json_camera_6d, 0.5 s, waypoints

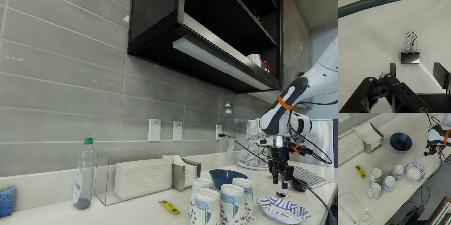R 499 325 738, -5 99 -10, -1 -10 -100, 60. Camera 283, 6 -99 8
{"arm": {"position": [0.499, 0.325, 0.738], "rotation": [0.999, 0.050, -0.019, -0.014, -0.097, -0.995], "gripper": 0.060}}

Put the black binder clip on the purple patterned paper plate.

{"arm": {"position": [0.500, 0.364, 0.739], "rotation": [0.998, 0.062, 0.015, 0.020, -0.085, -0.996], "gripper": 0.060}}
